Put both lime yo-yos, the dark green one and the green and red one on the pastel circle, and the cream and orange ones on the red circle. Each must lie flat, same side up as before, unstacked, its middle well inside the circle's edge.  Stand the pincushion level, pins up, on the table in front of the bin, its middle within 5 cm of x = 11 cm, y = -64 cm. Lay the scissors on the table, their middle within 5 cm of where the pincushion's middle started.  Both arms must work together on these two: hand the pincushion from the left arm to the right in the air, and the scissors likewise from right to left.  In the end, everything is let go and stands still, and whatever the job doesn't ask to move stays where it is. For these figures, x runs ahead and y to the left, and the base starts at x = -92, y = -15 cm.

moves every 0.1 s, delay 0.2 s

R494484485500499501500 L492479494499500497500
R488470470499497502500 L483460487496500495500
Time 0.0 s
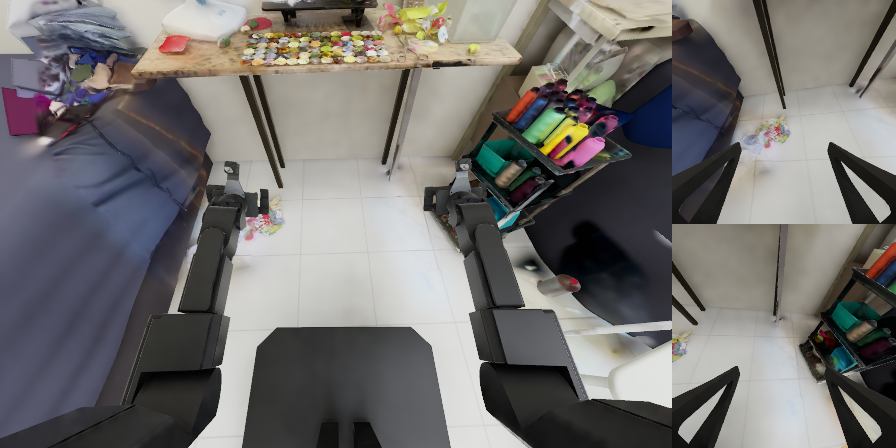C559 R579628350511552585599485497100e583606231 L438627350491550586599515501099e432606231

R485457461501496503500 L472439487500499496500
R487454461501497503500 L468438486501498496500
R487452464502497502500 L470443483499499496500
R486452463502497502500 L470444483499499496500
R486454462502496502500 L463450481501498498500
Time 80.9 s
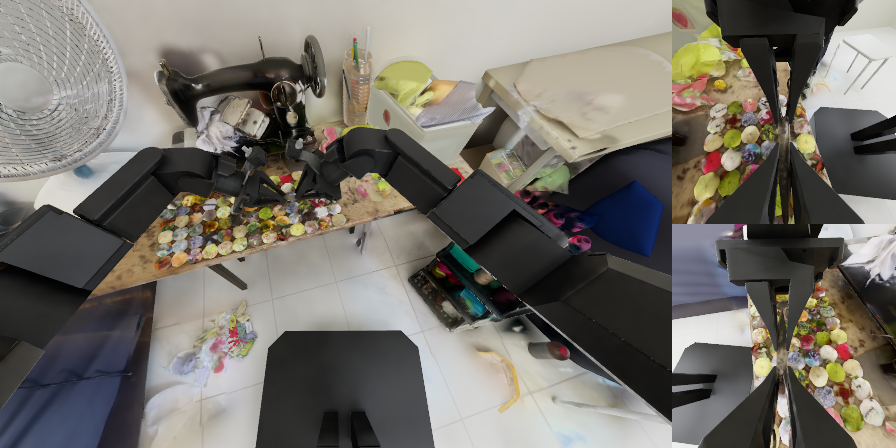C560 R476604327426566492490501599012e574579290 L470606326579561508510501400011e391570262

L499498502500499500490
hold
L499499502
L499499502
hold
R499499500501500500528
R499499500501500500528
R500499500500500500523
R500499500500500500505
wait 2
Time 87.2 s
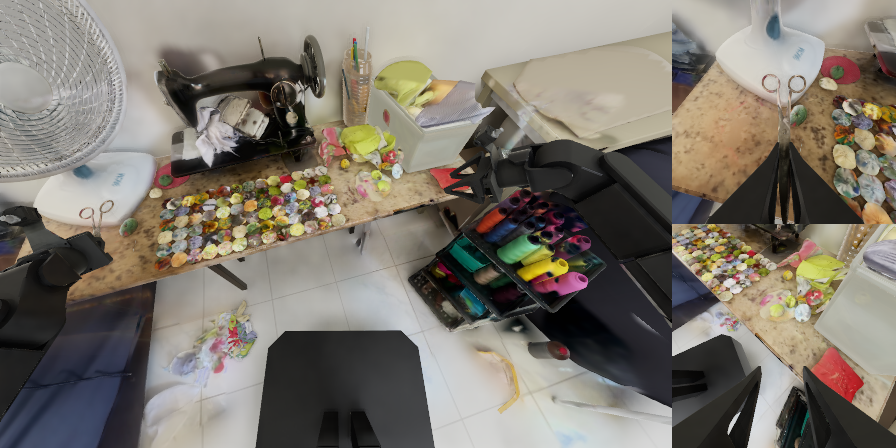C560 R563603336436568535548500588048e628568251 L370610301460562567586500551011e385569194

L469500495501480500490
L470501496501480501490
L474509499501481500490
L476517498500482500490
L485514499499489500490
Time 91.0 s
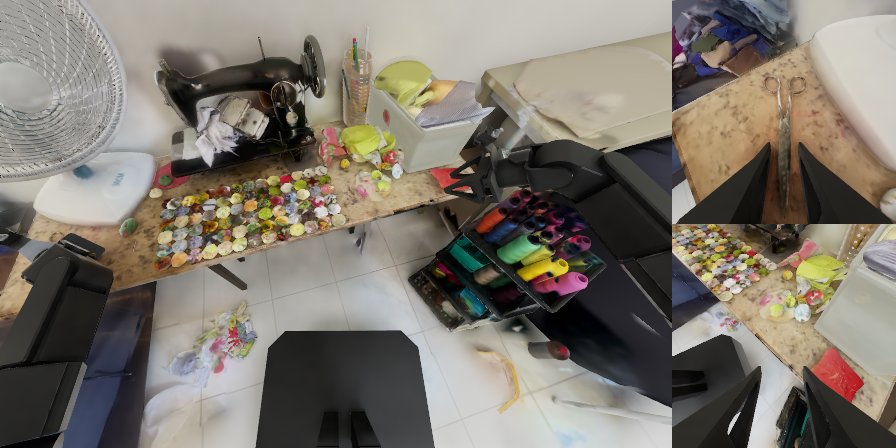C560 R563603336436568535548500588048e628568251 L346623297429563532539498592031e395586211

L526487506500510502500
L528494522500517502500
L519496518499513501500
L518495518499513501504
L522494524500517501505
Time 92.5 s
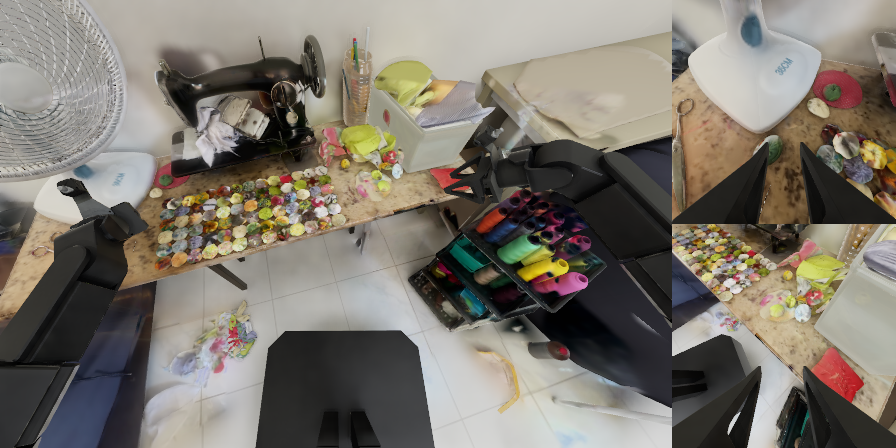C560 R563603336436568535548500588048e628568251 L374616322458560567584498554036e389581215

L510499519499512501500
L511500526499517501500
L503498530499517502500
L493499525499514502500
L489502517499510502500
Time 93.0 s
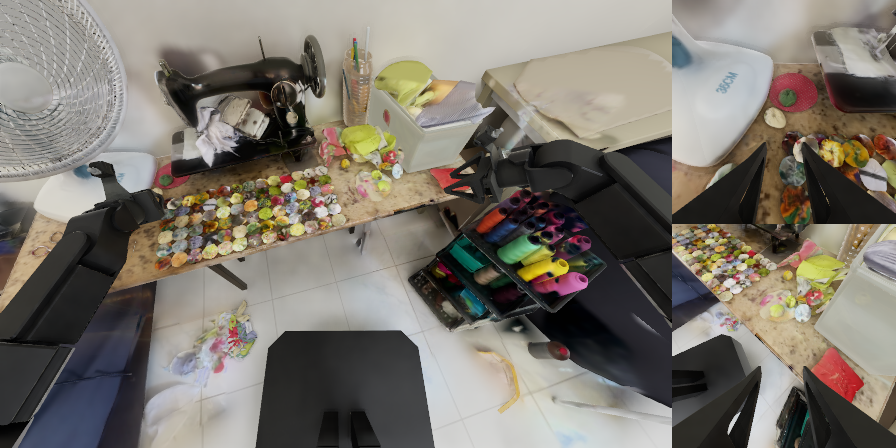C560 R563603336436568535548500588048e628568251 L384615335479559578596498528040e386578221

L487504511498507501506
L489504509498506501506
L487501508499504502500
L489500506499503501500
L491501505499503500500
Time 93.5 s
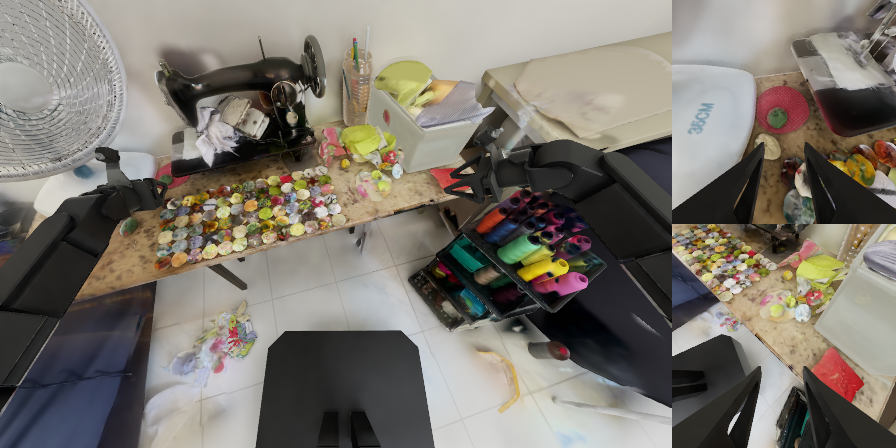C560 R563603336436568535548500588048e628568251 L382615344492559580599499511045e383573229

L492501505499504501500
L491500505499503501500
L490500505499503501500
L493500503
L493500500
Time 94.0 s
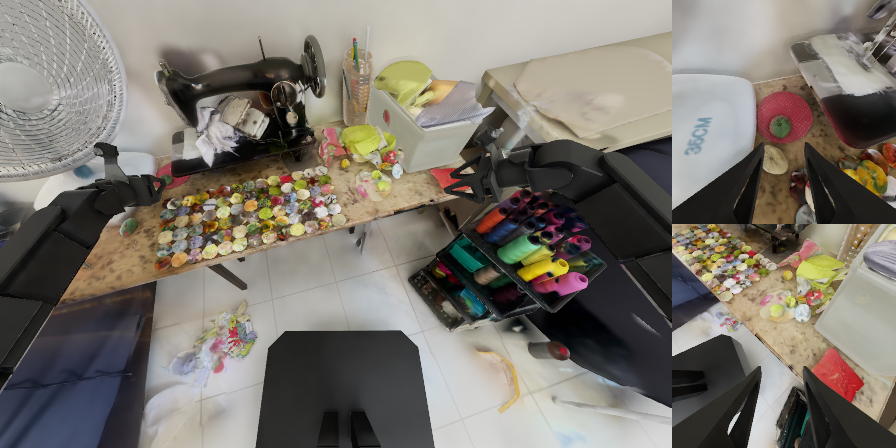C560 R563603336436568535548500588048e628568251 L380615347498559581600499503045e381571232

L496500498
L497499498
L497499498
L497499498
L498499499
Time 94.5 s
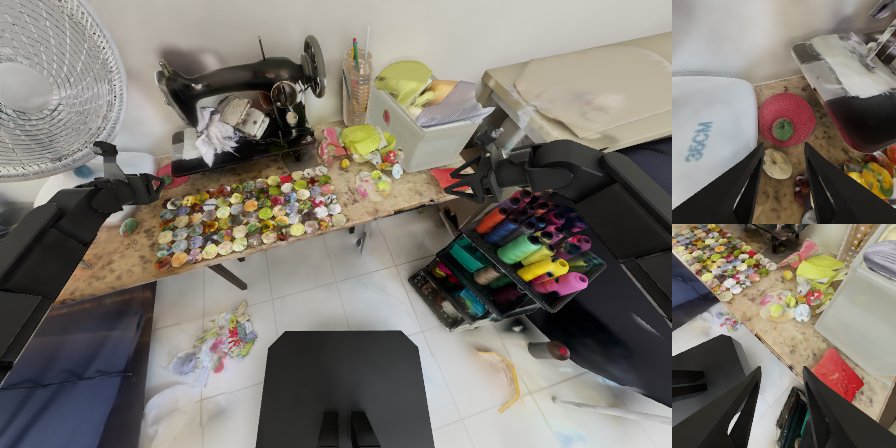C560 R563603336436568535548500588048e628568251 L379615348498559581600499503045e381570233

hold
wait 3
L500506508
L500511516500501500500
L499510516
L502512513
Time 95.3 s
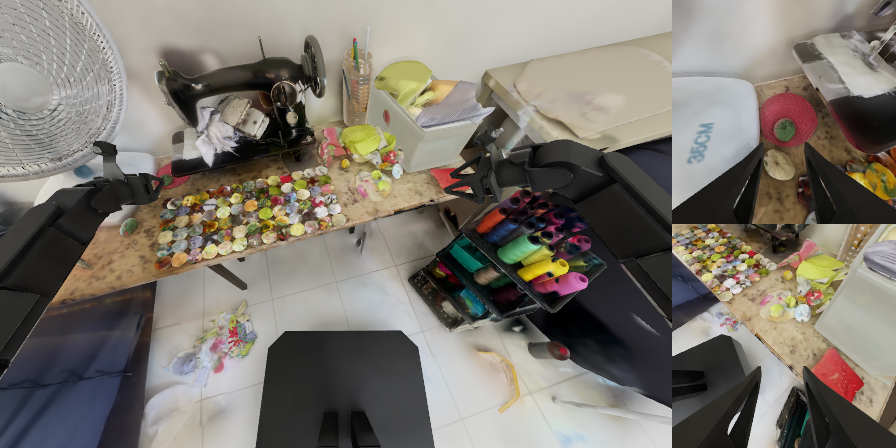C560 R563603336436568535548500588048e628568251 L378616349499559581600500502045e381569235

L503512511
L503509512
L503507511
L503507508
L504508507
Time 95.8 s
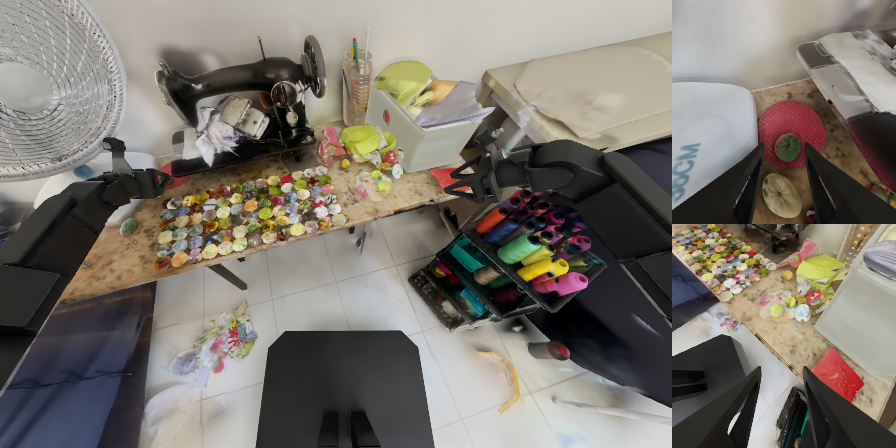C560 R563603336436568535548500588048e628568251 L377619355499559581600499502045e383570242

L504506505
L504507503
L504508502
L505509502
L506506502
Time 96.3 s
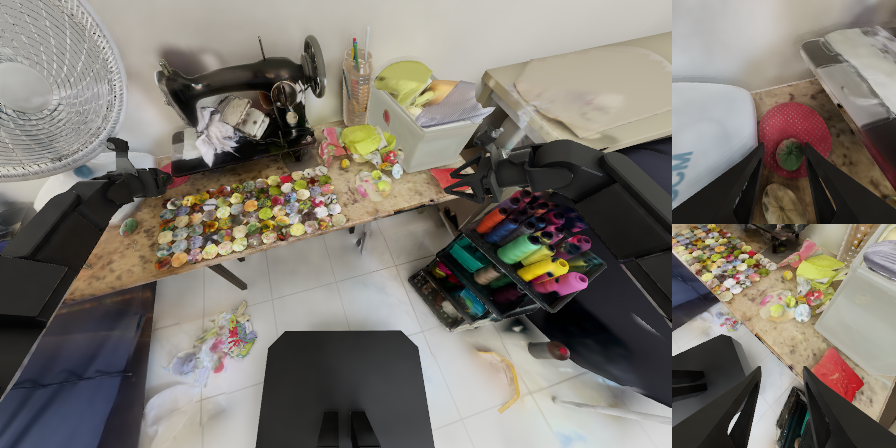C560 R563603336436568535548500588048e628568251 L376621357498559581600499502045e384571244

L506503502
L505501502
L505501503
L505502502
L504501502
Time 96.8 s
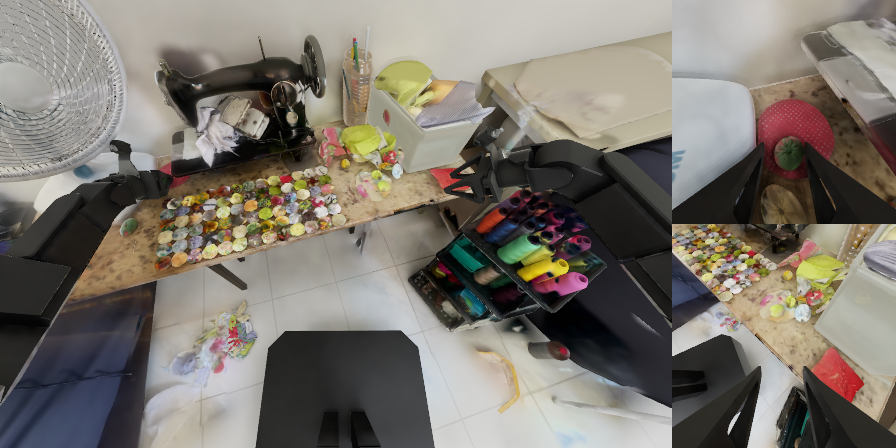C560 R563603336436568535548500588048e628568251 L376623357498560580600499502045e384571245

L502501501
hold
hold
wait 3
L500500500499500500468
L500500500499500500468
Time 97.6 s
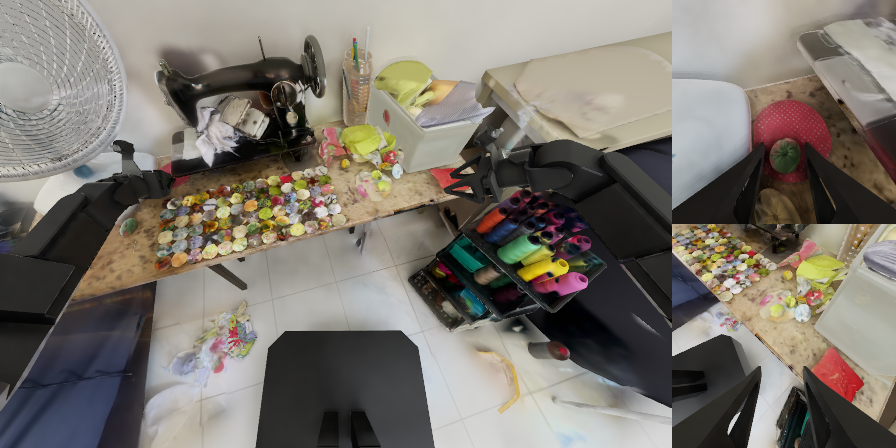C560 R563603336436568535548500588048e628568251 L377623358499559580600499502045e385572245

L501499500500500500481
L501500499500500500492
L501500499500500500492
L501500499500501500491
hold
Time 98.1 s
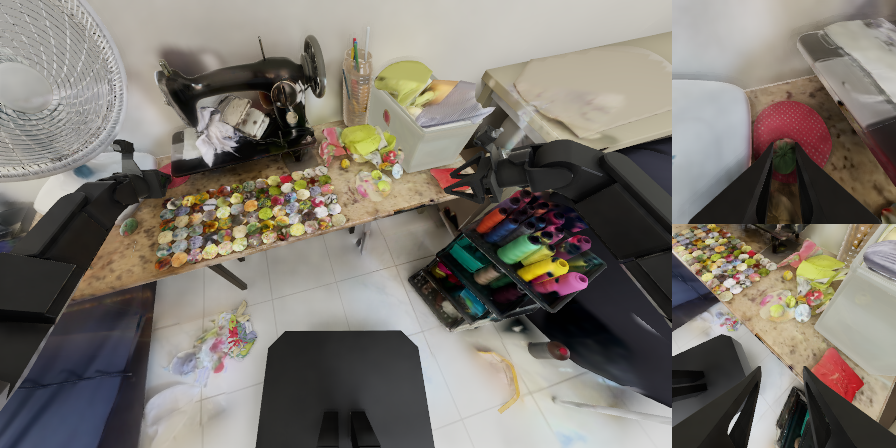C560 R563603336436568535548500588048e628568251 L377623358499560580600499502023e385572245

hold
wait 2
L499497499
L499494499
L499491490
L500488481
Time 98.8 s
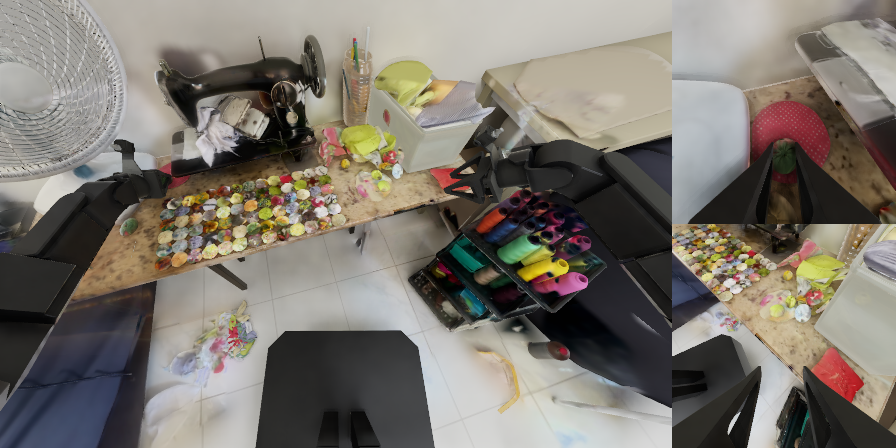C560 R563603336436568535548500588048e628568251 L378623358500560580600499501023e385571244

L498479472
L496467472
L509470475503503501490
L523482476503506501490
L531495475501507499490
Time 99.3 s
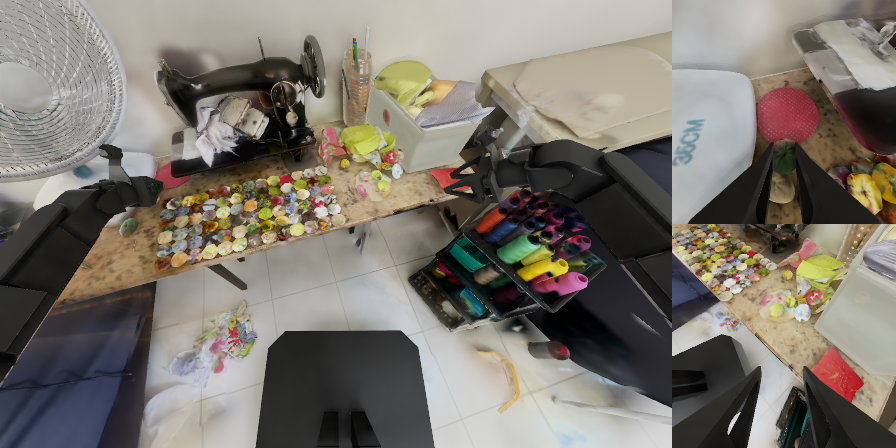C560 R563603336436568535548500588048e628568251 L378617347499561579600500501023e381570234

L535496482500507499490
L535492491501507500490
L537490495502507500490
L538496497501507500490
L543502500500507499490
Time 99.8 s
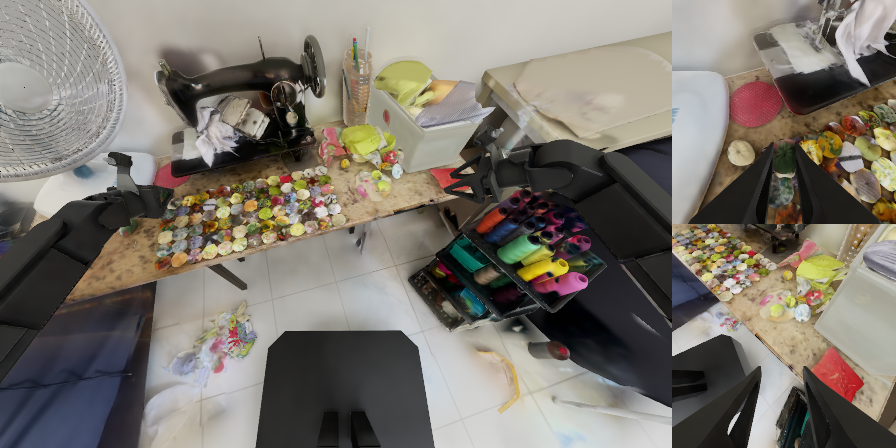C560 R563603336436568535548500588048e628568251 L392614339507560580600500491023e380569226

L545502503500507498490e513517506
L544497506501507498490
L542492510502506499490
L541492509502506500490
L542494508502507499490
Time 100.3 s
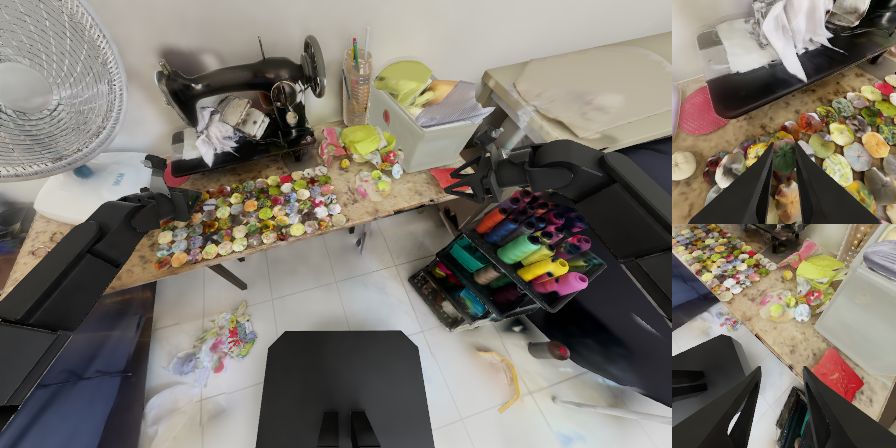C560 R563603336436568535548500588048e628568251 L411617339515561578598500482023e384575227

L542495508501507499490
L541494508501506499490
L542493509502506499490
L542494508501507499490
L541494508501507499490
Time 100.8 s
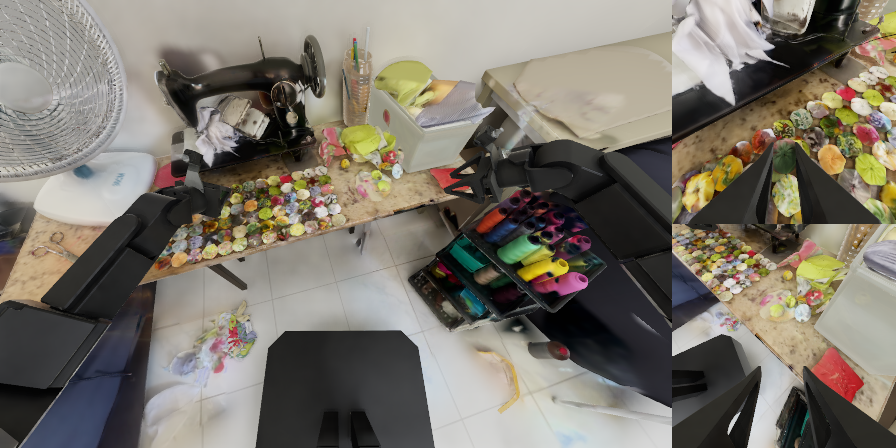C560 R563603336436568535548500588048e628568251 L429616342522561576596500472023e390581234

L540493508502506499490
L541494507501506499490
L542495507501506499490
L541494508502506499490
L540495507501506499490
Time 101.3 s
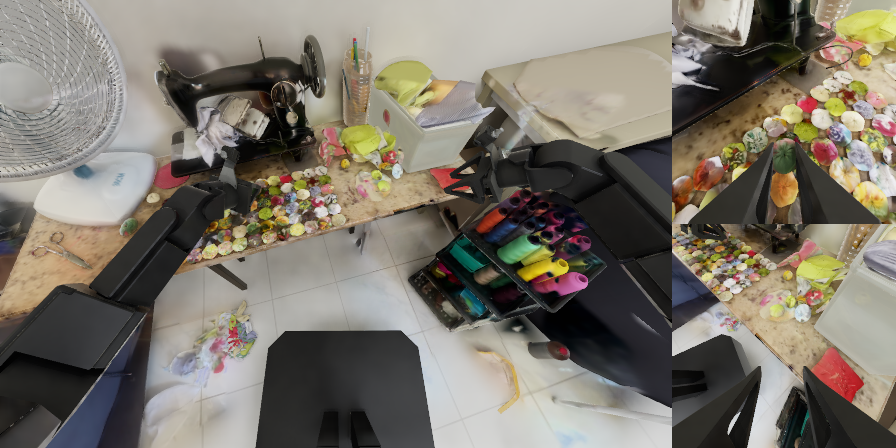C560 R563603336436568535548500588048e628568251 L448617345530561573593500462023e397586241

L539496507500506499490
L538496508501506499490
L537498509501506500490e523510516
L537501507500506500490e524509516
L538499508499505498490
